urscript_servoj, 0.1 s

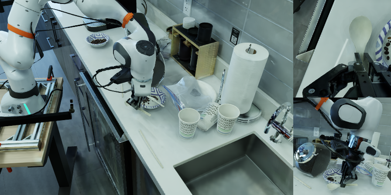R joints -138 -37 112 -115 46 113 -6, 527 -152 62, -10 18 -98, 69 72 6, 12. Camera 506 -1091 921, 5 76 -65, 100 -6 0
servoj([-2.4028, -0.6527, 1.9534, -2.0143, 0.7974, 1.9675, -0.1022])
rq_move(221)

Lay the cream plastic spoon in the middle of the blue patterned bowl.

servoj([-2.2397, -0.6308, 1.8695, -2.0453, 0.8219, 2.0507, 0.1321])
rq_move(255)
